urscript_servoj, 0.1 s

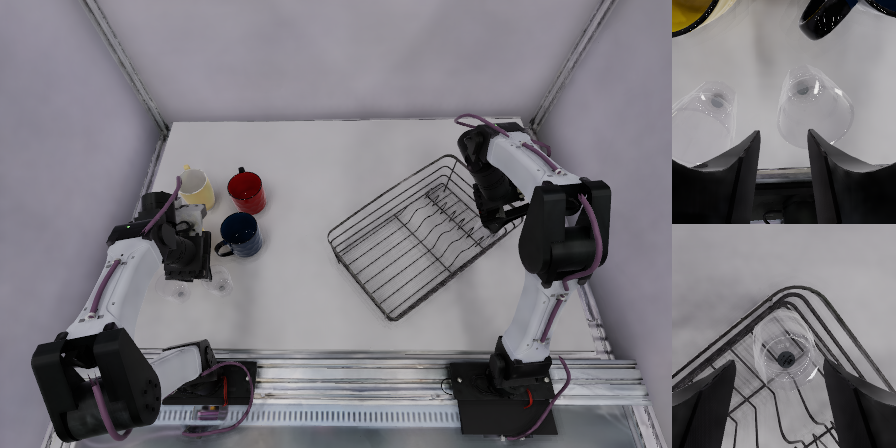R joints 5 115 92 -77 34 98, 349 -333 99, -8 -56 -82, -100 2 9, 70. L joints 11 68 45 -50 5 10, 205 337 91, 29 -4 -96, 1 -100 4, 36. Camera -113 13 858, 50 3 -86, 1 -100 -3
servoj([0.0935, 2.0012, 1.5972, -1.3433, 0.5894, 1.7186]) # right
rq_move(48) # right
servoj([0.1991, 1.1922, 0.7896, -0.8787, 0.0901, 0.1743]) # left
rq_move(148) # left

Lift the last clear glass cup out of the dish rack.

servoj([0.0941, 2.0082, 1.5805, -1.3389, 0.5886, 1.7151]) # right
rq_move(49) # right
servoj([0.2000, 1.1692, 0.8608, -0.9608, 0.0927, 0.1752]) # left
rq_move(150) # left
